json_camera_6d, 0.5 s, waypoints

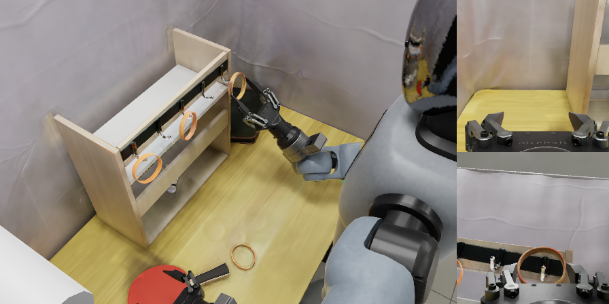R 29 -157 1024, -70 -65 -31, 51 -75 42, 63. L -162 289 880, -79 -16 60, 54 -63 55, 85. Camera 1006, 0 -66 -75
{"right": {"position": [0.029, -0.157, 1.024], "rotation": [0.507, -0.131, -0.852, 0.509, -0.752, 0.419], "gripper": 0.063}, "left": {"position": [-0.162, 0.289, 0.880], "rotation": [-0.294, -0.759, -0.582, 0.545, -0.633, 0.550], "gripper": 0.085}}

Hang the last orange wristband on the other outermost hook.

{"right": {"position": [0.011, -0.163, 1.035], "rotation": [0.506, -0.130, -0.853, 0.511, -0.752, 0.417], "gripper": 0.050}, "left": {"position": [-0.162, 0.289, 0.880], "rotation": [-0.292, -0.759, -0.582, 0.545, -0.632, 0.550], "gripper": 0.086}}
